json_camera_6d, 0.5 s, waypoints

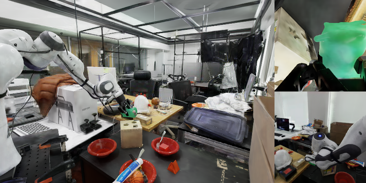R -65 168 1050, 47 85 23, 37 -42 83, 54. Camera 551, -1 -98 -20
{"arm": {"position": [-0.065, 0.168, 1.050], "rotation": [-0.802, 0.306, 0.513, 0.368, -0.423, 0.828], "gripper": 0.054}}

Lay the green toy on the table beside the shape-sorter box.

{"arm": {"position": [-0.056, 0.275, 1.087], "rotation": [-0.740, 0.310, 0.597, 0.449, -0.433, 0.781], "gripper": 0.014}}
